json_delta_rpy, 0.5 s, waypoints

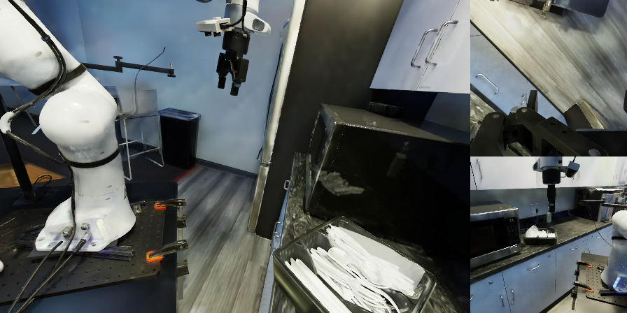R 350 102 378, -7 10 -99, -22 97 11, 88. Camera 190 -509 431, 31 87 -39, 95 -28 12

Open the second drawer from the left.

{"arm": {"position": {"x": 15.2, "y": -13.8, "z": -41.8}, "rotation": {"roll": -2.7, "pitch": -1.1, "yaw": 8.0}, "grip": 0.37}}
